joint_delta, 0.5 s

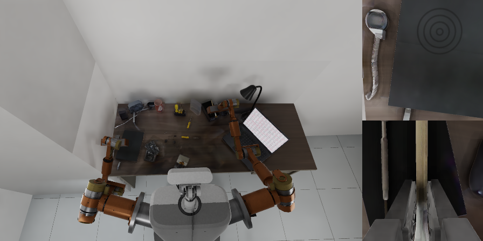R joints 161 -87 -79 -59 2 89 -2, 698 -257 98, 37 6 -93, 16 -99 0, 6. L joints 48 87 -91 -117 -7 123 -19, 432 452 136, 29 1 -96, -2 -100 -1, 84. Camera -98 27 1446, 47 -1 -88, -4 -100 -1

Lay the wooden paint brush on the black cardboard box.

R489502499514504477492516 L497498498500498503500500
